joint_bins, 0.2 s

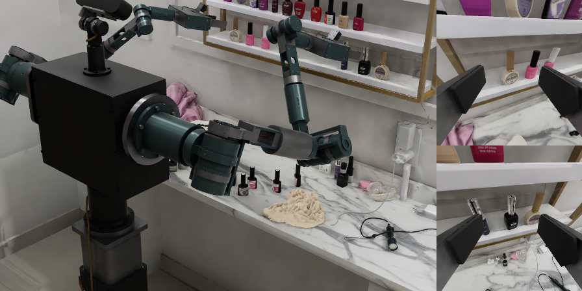R joints -25 83 60 -95 -9 93 36, 754 -256 472, 91 -25 -32, -26 -96 -1, 67. L joints -140 -70 129 -108 -14 64 -33, 753 254 470, 91 -33 -24, -34 -94 0, 67. Torso joints 110. Base. Head 0 37. Camera -887 -1243 1061, 67 61 -43, 67 -74 0

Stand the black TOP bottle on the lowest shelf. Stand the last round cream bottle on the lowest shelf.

128 128 128 126 128 130 128 222 129 129 128 125 128 129 128 223 128 128 128 128 128 128
